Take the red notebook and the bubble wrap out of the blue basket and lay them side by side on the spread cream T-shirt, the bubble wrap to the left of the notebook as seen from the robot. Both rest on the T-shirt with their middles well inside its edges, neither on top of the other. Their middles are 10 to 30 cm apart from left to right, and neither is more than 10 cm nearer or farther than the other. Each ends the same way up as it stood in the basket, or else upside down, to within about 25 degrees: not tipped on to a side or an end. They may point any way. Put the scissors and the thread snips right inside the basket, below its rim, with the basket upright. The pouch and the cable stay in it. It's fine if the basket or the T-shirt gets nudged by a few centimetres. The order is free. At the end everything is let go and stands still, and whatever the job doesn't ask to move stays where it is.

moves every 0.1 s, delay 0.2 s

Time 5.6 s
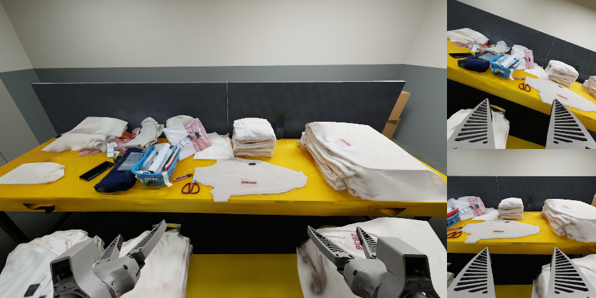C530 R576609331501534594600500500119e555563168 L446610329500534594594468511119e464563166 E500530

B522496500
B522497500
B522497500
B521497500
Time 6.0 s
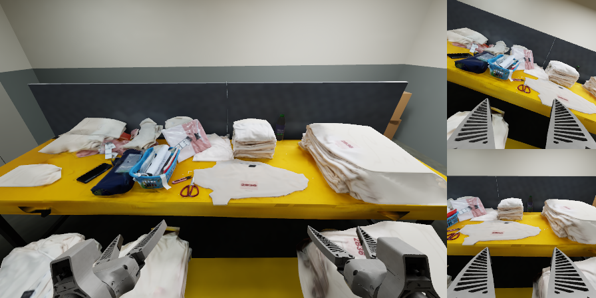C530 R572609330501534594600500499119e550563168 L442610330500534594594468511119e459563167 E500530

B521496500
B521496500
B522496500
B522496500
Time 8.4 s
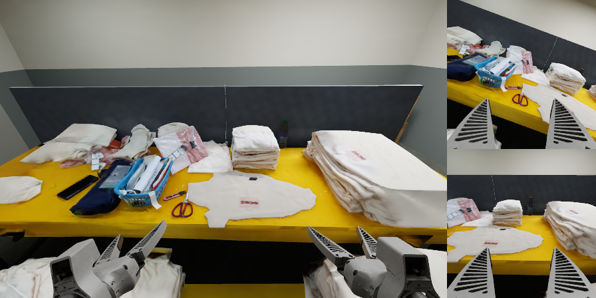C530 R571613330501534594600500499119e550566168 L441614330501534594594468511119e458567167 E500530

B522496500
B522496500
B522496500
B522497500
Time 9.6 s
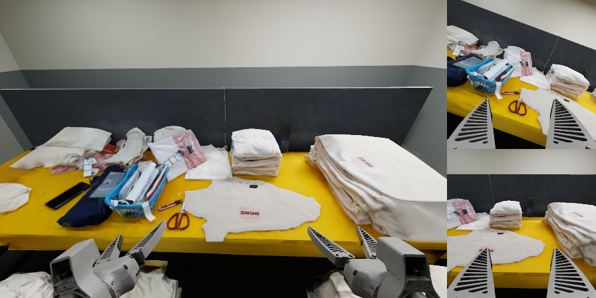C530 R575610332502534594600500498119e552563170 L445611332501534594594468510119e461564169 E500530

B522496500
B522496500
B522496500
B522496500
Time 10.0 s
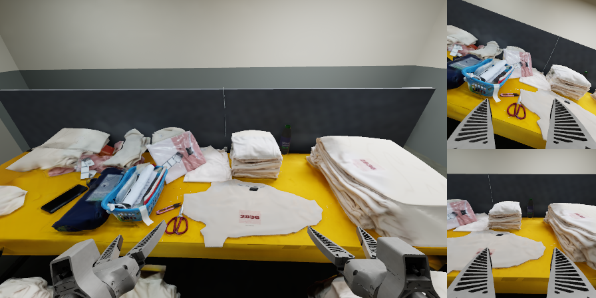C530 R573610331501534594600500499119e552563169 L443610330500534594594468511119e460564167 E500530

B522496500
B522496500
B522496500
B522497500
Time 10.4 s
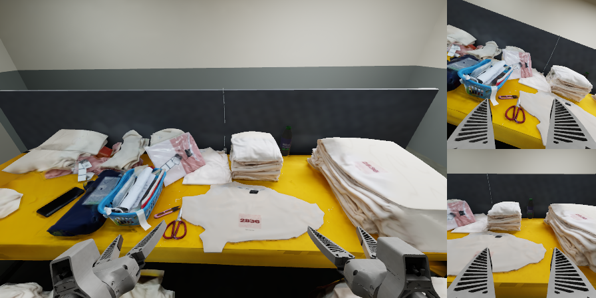C530 R575610331502534594600500498119e552563169 L445610331501534594594468510119e461564168 E500530

B522497500
B522497500
B522496500
B522496499
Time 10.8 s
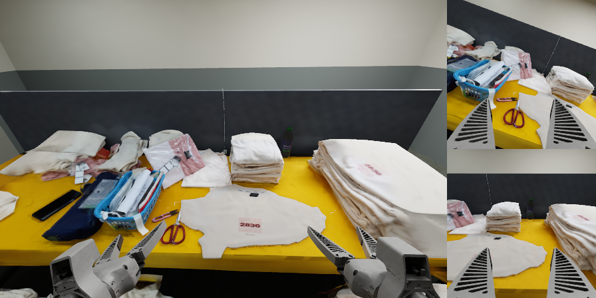C530 R574610330501534594600500499119e553563168 L444611329500534594594468511119e461564166 E500530

B522496500
B522496500
B522496500
B522496500
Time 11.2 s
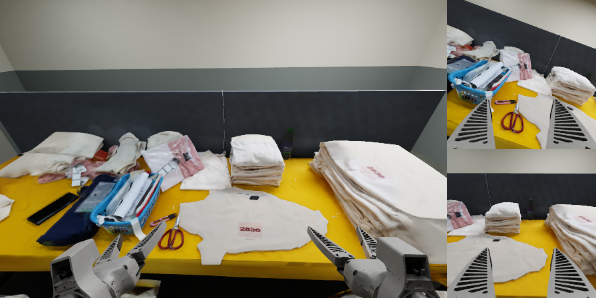C529 R575609331502534594600500498119e552563169 L445610332502534594594468510119e460563169 E500530

B522496500
B517497500
B512497500
B507498500
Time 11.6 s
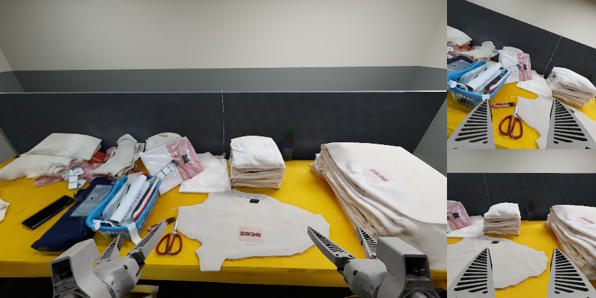C530 R574612332502534594600500498119e551565170 L444613332501534594594468510119e460566169 E500530

hold
hold
hold
hold
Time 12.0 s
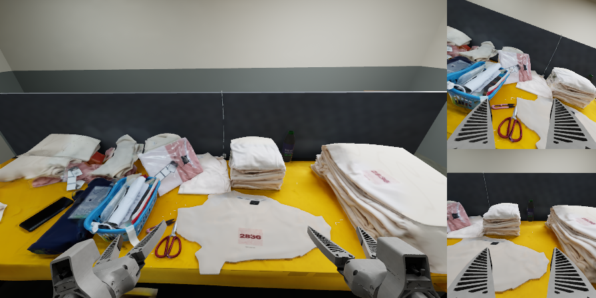C530 R573604330502534594600500498119e551558168 L443605330501534594594468510119e459558167 E500530

L492496505499503504495
L485493511498507507495
L484486520499511509488e451536519
L481484524499512510490e438539527
L478484527498515514484
L474484529498517515488
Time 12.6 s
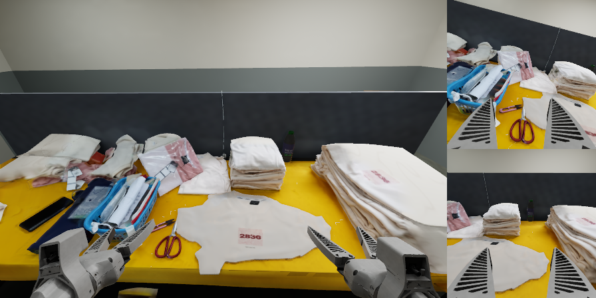C530 R573604330502534594600500498119e551558168 L434604334506539592598479503105e446568173 E500530

L476487528497515513487
L479490524497511511493
L475493523493506508489
L470496523490502505493e443496557
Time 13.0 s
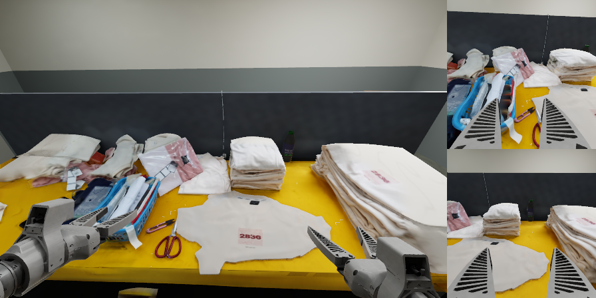C530 R573604330502534594600500498119e551558168 L422600343515545588599499484084e420578189 E500530

L472495522491500505492e452489550
L475497518493500505495
L474500517492500505490
L471503518491499505493
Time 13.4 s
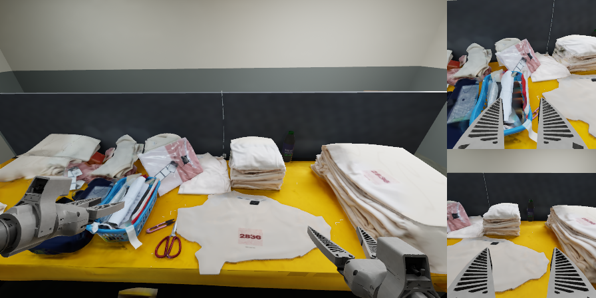C530 R573604330502534594600500498119e551558168 L410600351513557581598504482070e399575208 E500530

L461509521487498507486
L461515523484499508490e462432547
L462519526484496506490
L469521527485494503495
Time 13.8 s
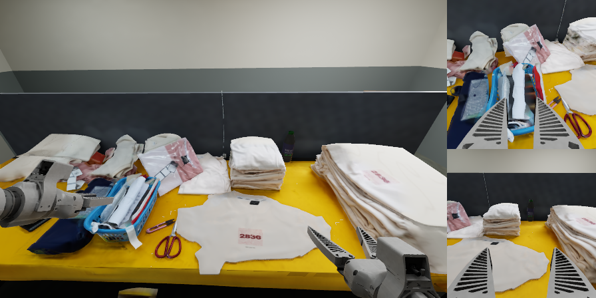C530 R573604330502534594600500498119e551558168 L398604358507571570598507483052e385559223 E500530

L476516525488492500500e493445550
L482509523491491497500e499442542
L485510519493491498500
L488506518495492499500
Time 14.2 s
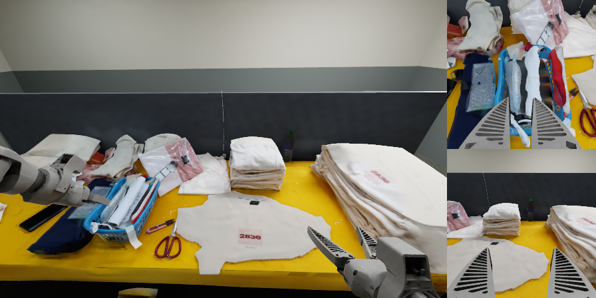C530 R573604330502534594600500498119e551558168 L389616366503585553599504489044e378538244 E500530

L491500518497494499500
L494492521499495499500
L499482522503497498500e499514512
L507484516504500498500e499509503
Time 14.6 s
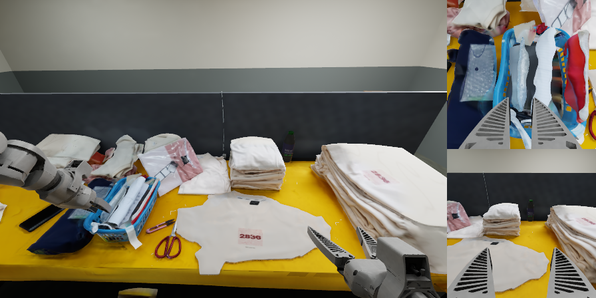C530 R573604330502534594600500498119e551558168 L385627367499591541600501499044e380525256 E500530

L502500501
L499503498
L499501499
L498501500
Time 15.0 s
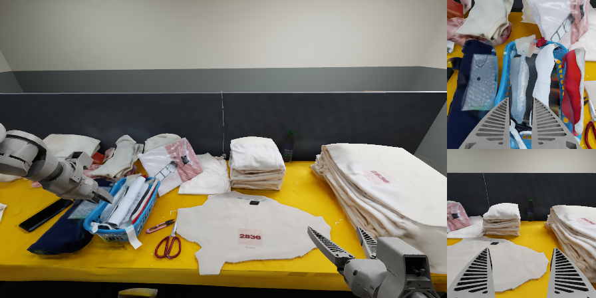C530 R573604330502534594600500498119e551558168 L386622372501590544600499500044e380528258 E500530

hold
hold
hold
hold
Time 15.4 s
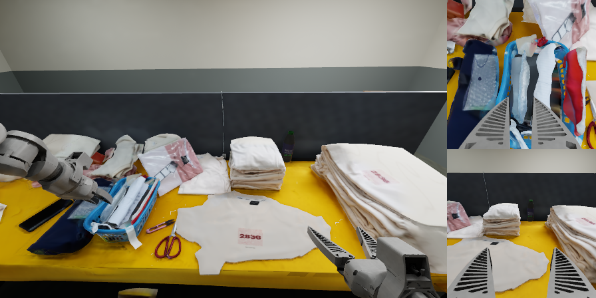C530 R573604330502534594600500498119e551558168 L386622372500590544600500500044e380529259 E500530

L499510504
L497519508500501500500
L499522513
L501523516
L503521516
L503517515
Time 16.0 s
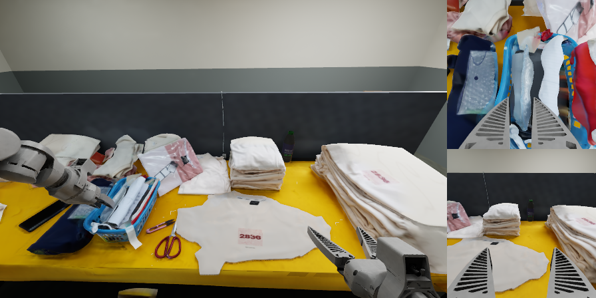C530 R573604330502534594600500498119e551558168 L384630374500590543600501499044e380533261 E500530

L503508510501500498495
L504501505500501498495
L502498502500500499492
L501498501501500500492
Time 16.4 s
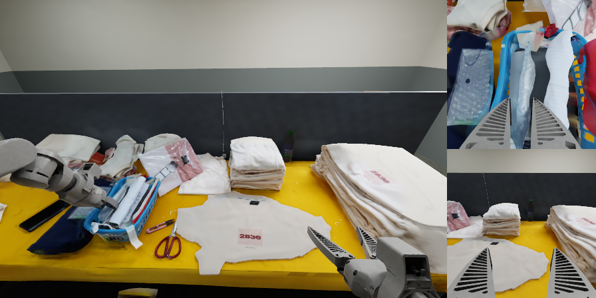C530 R573604330502534594600500498119e551558168 L384637379501590544600500499040e381538265 E500530

L501499500500500500492
L503500500500500499492
L502498501500500499492
L501499500500500499495
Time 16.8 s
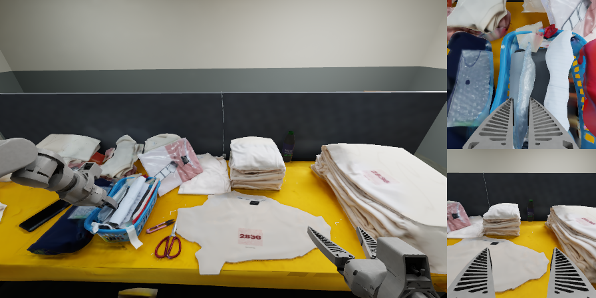C530 R573604330502534594600500498119e551558168 L384637379500590544600500498029e381538266 E500530

L501499500500500500495
L501500499500500500506
hold
hold
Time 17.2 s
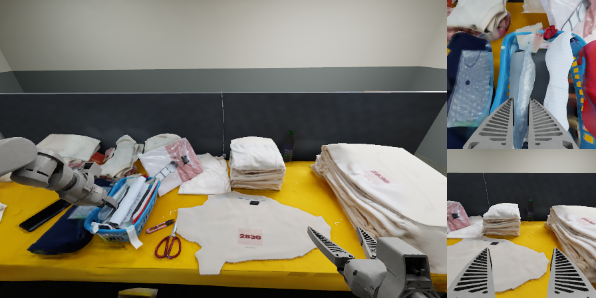C530 R573604330502534594600500498119e551558168 L384637379501590544600500499029e381538266 E500530

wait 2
L500488501
L500477501
L498457501
L498444500
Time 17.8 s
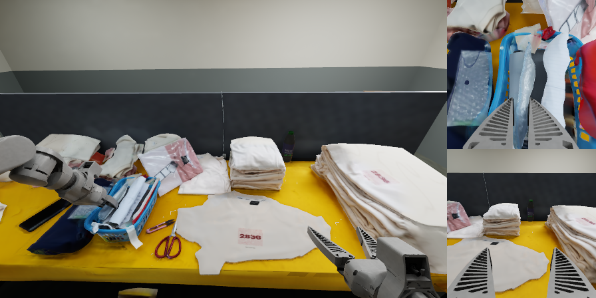C530 R573604330502534594600500498119e551558168 L385634379502590544600499498029e381537266 E500530

L502438501
L507439500e499460501
L520446502502502502500
L536454505504504502500
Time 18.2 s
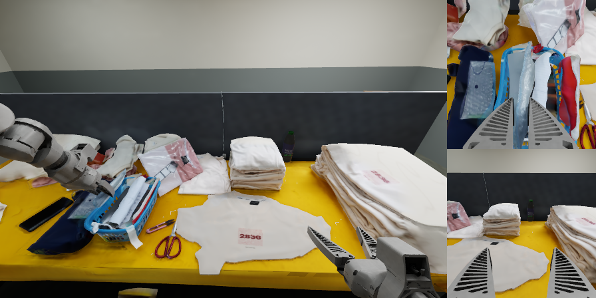C530 R573604330502534594600500498119e551558168 L389616377503591541600498498029e381530266 E500530

L553479499502506502500
L560493497501506501500
L565498496501506501500
L566498497502506501500
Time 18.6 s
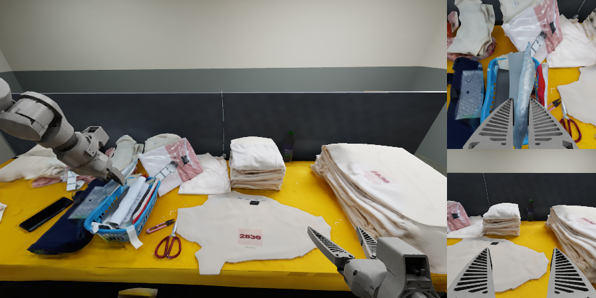C530 R573604330502534594600500498119e551558168 L406603376504590543600499492029e381523268 E500530

L561497498502506500500
L555498497501505500500e505483516
L549490502502505500500
L547481507504504499500
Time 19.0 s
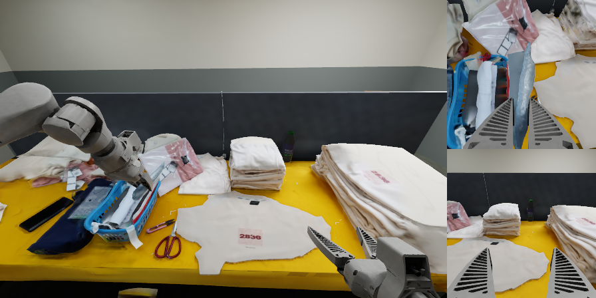C530 R573604330502534594600500498119e551558168 L432607372507591541599500483029e383523274 E500530

L553486505504505500500
L559489503504506500500
L565490505504507500500
L567498503503508500500
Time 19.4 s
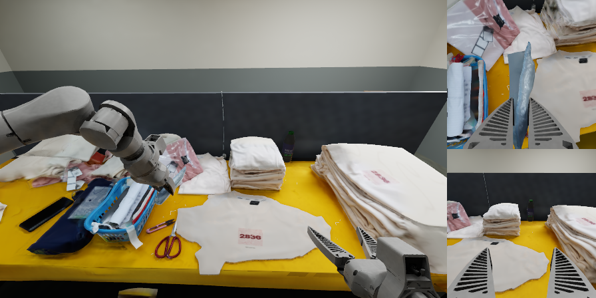C530 R573604330502534594600500498119e551558168 L453608370511591540597499477028e387516283 E500530

L564512502503507500500
L559526500502506500500
L540545499502503501500
L522560500e521521522
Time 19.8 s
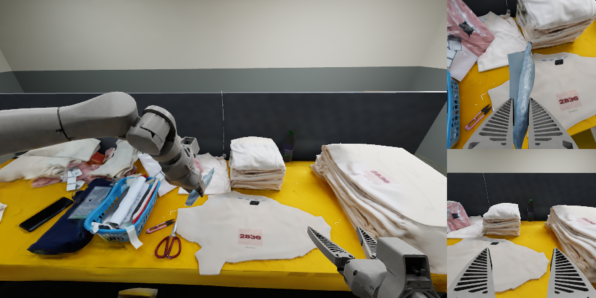C530 R573604330502534594600500498119e551558168 L479611369515590540595498468028e396513296 E500530

L509563498e515520515
L504551505
L500539503
L499529500
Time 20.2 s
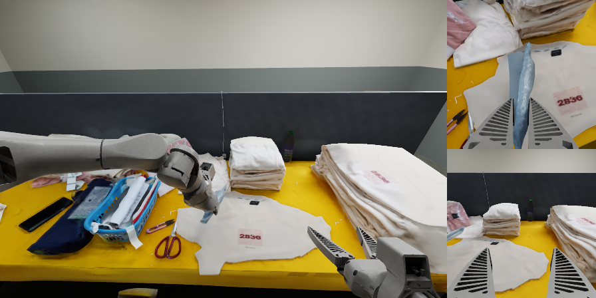C530 R573604330502534594600500498119e551558168 L487634369515590541594499466028e403521305 E500530

L499518503
L499515503
L499508503501501500529e504498503
L499503503501501500529e503495502
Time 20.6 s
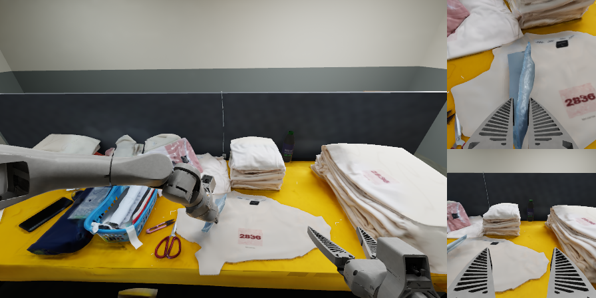C530 R573604330502534594600500498119e551558168 L487645369515590541594499466028e405527307 E500530

L500495508502500501516
L499496506
L499498504
L498499503
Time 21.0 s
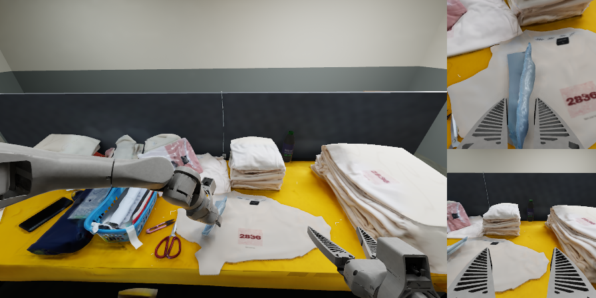C530 R573604330502534594600500498119e551558168 L487646368516590540594499466055e406526307 E500530

L499499502
L499499502
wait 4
L499489498
L498477496
L497459489
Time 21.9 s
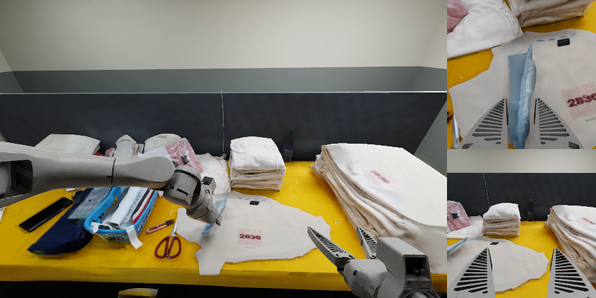C530 R573604330502534594600500498119e551558168 L487645369515590541594500466055e406525307 E500530

L494445486
L479441489
L465443492500499499500
L448459498500497500505e468473456
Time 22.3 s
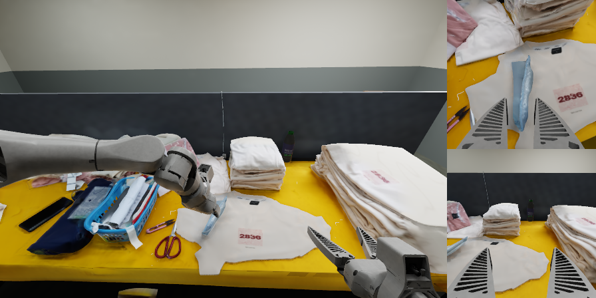C530 R573604329502534594600500498119e551558168 L485628366515590541594500466055e401517302 E500530

L437474503501497500505e469483452
L433482505501497499506
L429487508501496500500
L428491507500496500505
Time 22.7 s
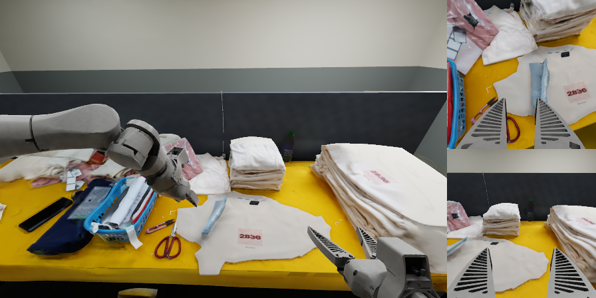C530 R573604330502534594600500498119e551558168 L464614365514590541595500468060e389509286 E500530

L429491507500496500500
L441494504499496500500
L453495503
L466496502
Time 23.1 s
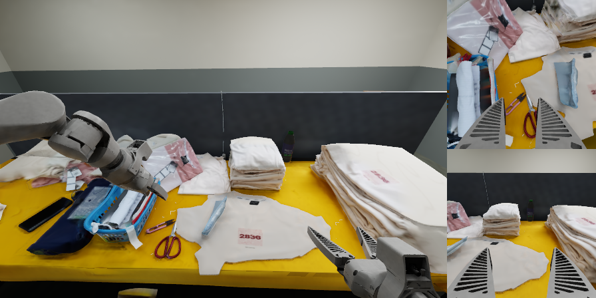C530 R573604330502534594600500498119e551558168 L437610368512590542596500473065e382509270 E500530

L474497501500498500500
L470495505501498500505
L462486512504498500505
L455485521505497499506
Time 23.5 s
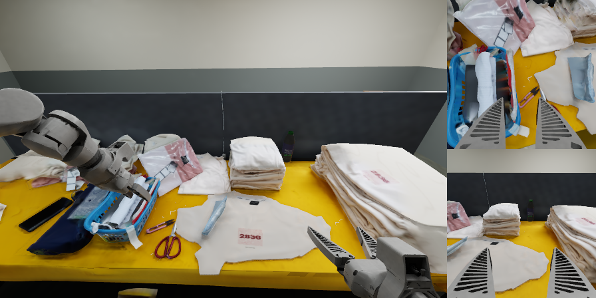C530 R573604330502534594600500498119e551558168 L423613367511591539597499475066e381508266 E500530

L447487529506497499505
L459510528503497500500
L475532524
L488535516
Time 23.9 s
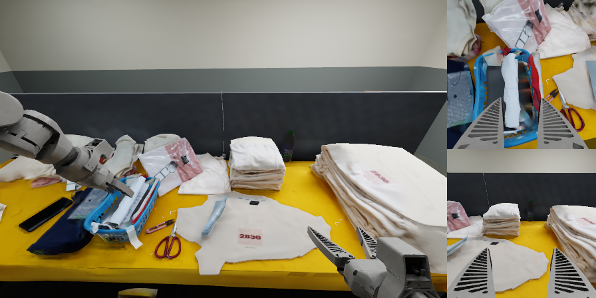C530 R573604330502534594600500498119e551558168 L404612374510590543598500479072e381504265 E500530

L497529509
L501516503
L502508499
L502503498
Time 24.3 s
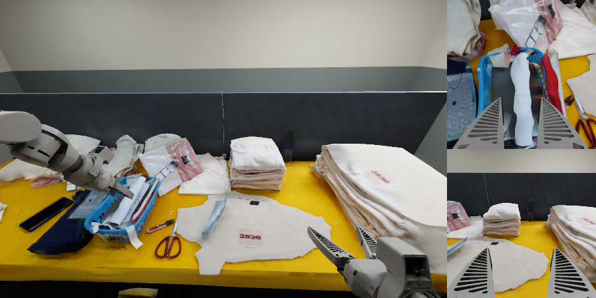C530 R573604330502534594600500498119e551558168 L399622381509590543598500479073e384503273 E500530

L502502498
L502501498
L502501498
L502501499
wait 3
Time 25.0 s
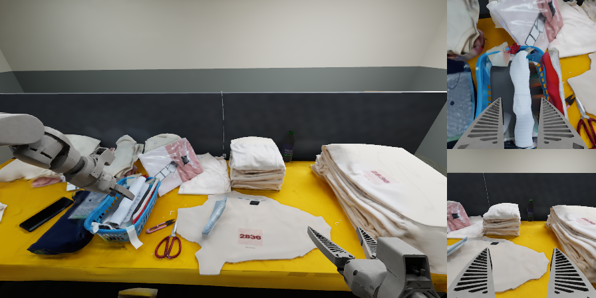C530 R573604330502534594600500498119e551558168 L400624381509590543598500479073e384503274 E500530

hold
L503508504
L505517507500498499500
L505523510
L503526511
L503524510
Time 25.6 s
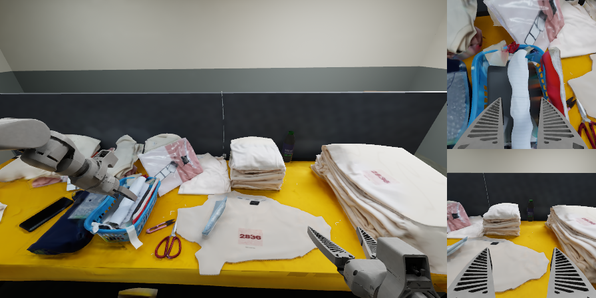C530 R573604330502534594600500498119e551558168 L401628383509590543598499480073e385504277 E500530

L503521508
L502511505500500500492
L502504501500500500492
L501500501500500500484
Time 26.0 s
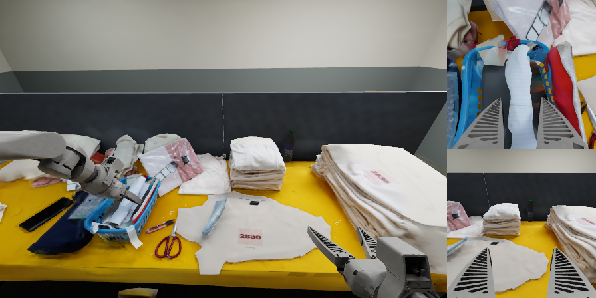C530 R573604330502534594600500498119e551558168 L402636386509590543598500481071e389506285 E500530

L501499501500500500484
L502499501500500500484
L502499501500500500492
L501499500500500500492
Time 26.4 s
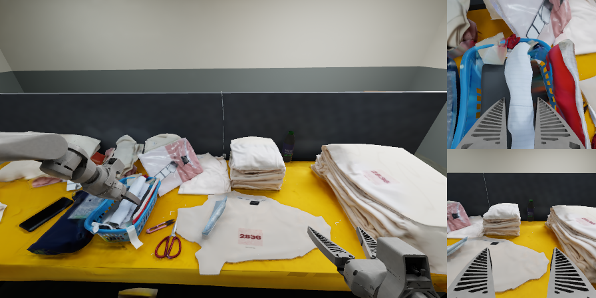C530 R573604330502534594600500498119e551558168 L401637387508590543598500481059e389506285 E500530

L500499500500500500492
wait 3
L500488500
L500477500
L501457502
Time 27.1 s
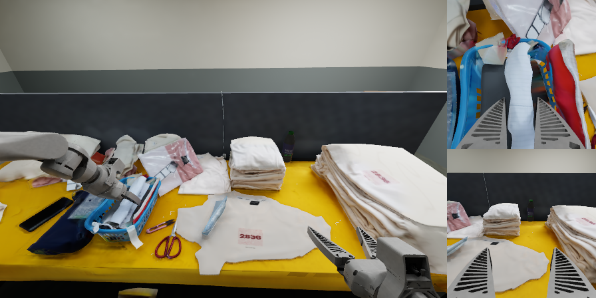C530 R573604330502534594600500498119e551558168 L402637386508590542598500481059e389505285 E500530

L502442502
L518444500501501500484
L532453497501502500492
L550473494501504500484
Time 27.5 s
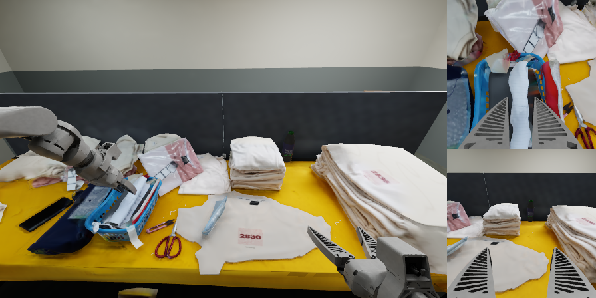C530 R573604330502534594600500498119e551558168 L404620386509590542598500481043e388500280 E500530

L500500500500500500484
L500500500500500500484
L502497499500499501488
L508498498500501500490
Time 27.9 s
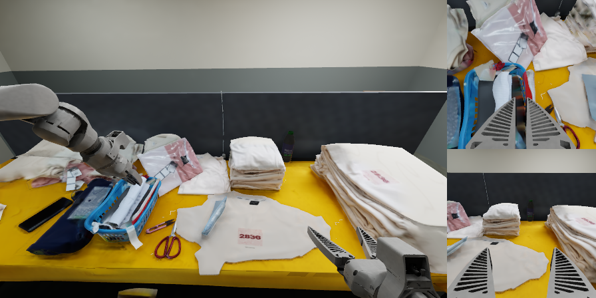C530 R573604330502534594600500498119e551558168 L414611386511590543598498479017e388497278 E500530

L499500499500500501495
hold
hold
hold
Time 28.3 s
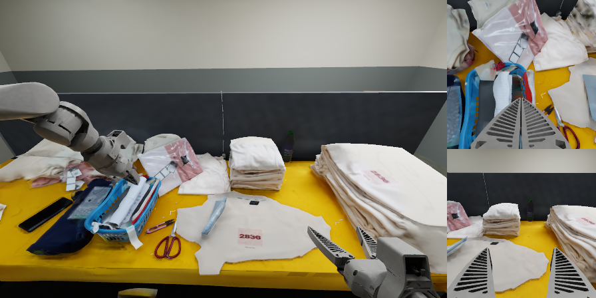C530 R573604330502534594600500498119e551558168 L415610385510590543598499479000e388497278 E500530

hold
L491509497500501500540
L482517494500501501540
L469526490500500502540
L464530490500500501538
